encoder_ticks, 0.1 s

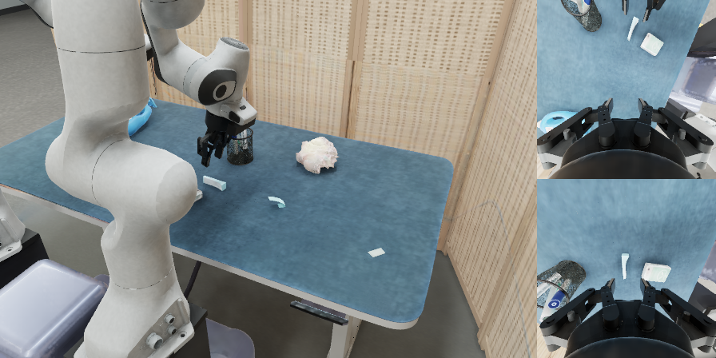R joints 1 6 15 -144 27 149 40, 442 -100 101, -3 25 -97, -100 6 5, 50. L joints -13 -17 -3 -148 -2 131 12, 402 126 224, 0 -1 -100, -96 -29 0, 50. Camera -378 -704 691, 74 39 -55, 46 -89 0
2059,2114,2214,404,2354,3748,2509,50,1901,1857,2009,365,2028,3542,2190,50

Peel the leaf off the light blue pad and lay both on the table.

2059,2110,2215,401,2355,3747,2507,50,1901,1857,2009,365,2028,3542,2190,50
